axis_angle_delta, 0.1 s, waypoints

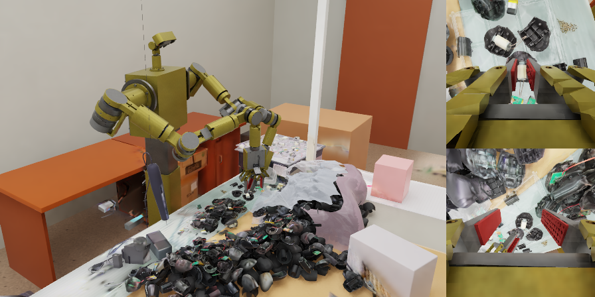R 518 -101 93, -4 16 -99, -81 -58 -6, 66. L 471 11 35, -23 -37 -90, -86 52 1, 15. Camera 941 -1679 874, -32 88 -34, 94 34 0

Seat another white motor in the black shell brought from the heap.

right position: -0.3 0.2 -0.2; rotation: 0.18 0.78 -0.60 0.3; gripper: 6.8
left position: 0.0 0.0 0.0; rotation: 0.02 0.47 -0.88 0.1; gripper: 1.2
